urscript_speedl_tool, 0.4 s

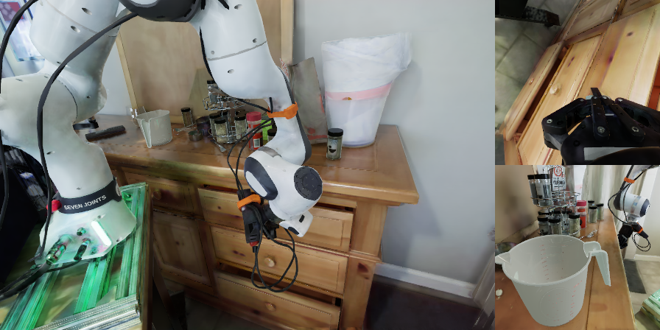R -4 524 607, -30 76 57, -12 -63 77, 0. Camera 348, -4 45 89, 100 9 0

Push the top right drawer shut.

speedl(in_tool([0.002, -0.001, -0.002, 0.00, 0.01, -0.01]), a=5)
rq_move(255)
